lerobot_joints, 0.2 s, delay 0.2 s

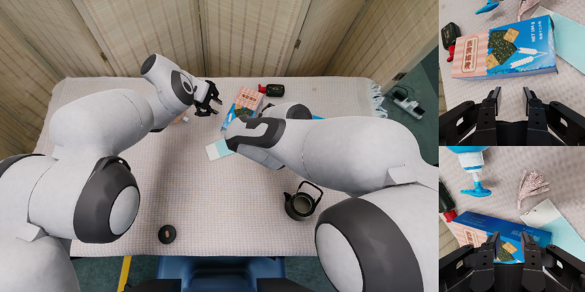R joints -3 25 15 -130 35 184 41, 626 -164 92, 46 15 -87, -83 40 -38, 29. L joints -8 43 -8 -91 -42 141 95, 702 -8 89, 11 -55 -83, -84 40 -37, 29. Camera 196 -33 857, 41 2 -91, -1 -100 -2
{"right_j1.pos": -2.5, "right_j2.pos": 24.7, "right_j3.pos": 14.7, "right_j4.pos": -130.2, "right_j5.pos": 35.1, "right_j6.pos": 183.9, "right_j7.pos": 40.6, "right_grip.pos": 35, "left_j1.pos": -7.6, "left_j2.pos": 43.2, "left_j3.pos": -8.3, "left_j4.pos": -91.2, "left_j5.pos": -42.1, "left_j6.pos": 141.0, "left_j7.pos": 94.9, "left_grip.pos": 35}

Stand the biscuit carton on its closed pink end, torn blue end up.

{"right_j1.pos": -3.3, "right_j2.pos": 26.2, "right_j3.pos": 15.8, "right_j4.pos": -129.4, "right_j5.pos": 36.1, "right_j6.pos": 185.2, "right_j7.pos": 39.3, "right_grip.pos": 35, "left_j1.pos": -6.6, "left_j2.pos": 44.5, "left_j3.pos": -9.4, "left_j4.pos": -89.9, "left_j5.pos": -43.3, "left_j6.pos": 140.2, "left_j7.pos": 96.8, "left_grip.pos": 35}
